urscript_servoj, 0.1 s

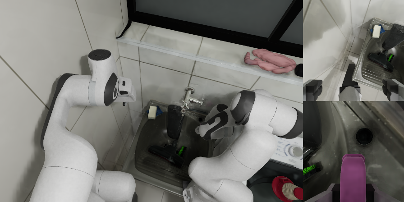R joints -38 23 13 -153 -32 177 23, 384 -341 32, 7 4 -100, 46 -89 0, 26. L joints -3 -44 -2 -142 -1 97 41, 316 199 452, 0 1 -100, -1 -100 -1, 78. Camera -108 49 1107, 55 -2 -83, -2 -100 1
servoj([-0.6604, 0.4032, 0.2288, -2.6685, -0.5534, 3.0972, 0.3991]) # right
rq_move(169) # right
servoj([-0.0525, -0.7743, -0.0349, -2.4748, -0.0138, 1.6995, 0.7115]) # left
rq_move(0) # left

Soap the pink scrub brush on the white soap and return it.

servoj([-0.6386, 0.4162, 0.2057, -2.6579, -0.5626, 3.1070, 0.4071]) # right
rq_move(255) # right
